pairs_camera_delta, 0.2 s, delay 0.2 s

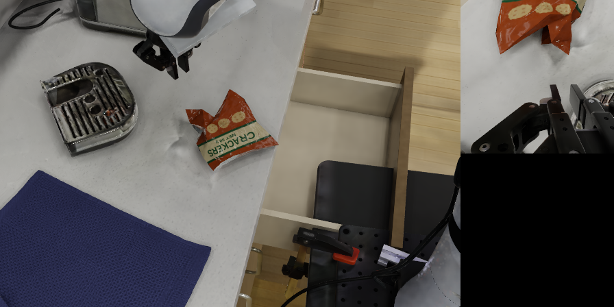R -85 -140 932, 2 52 85, -75 57 -33, 18. Camera 968, 0 -63 -77

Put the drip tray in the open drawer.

position x=-69 y=+0 z=+4 rotation rx=+0.2 ry=+3.1 rz=+3.9 grip=-1
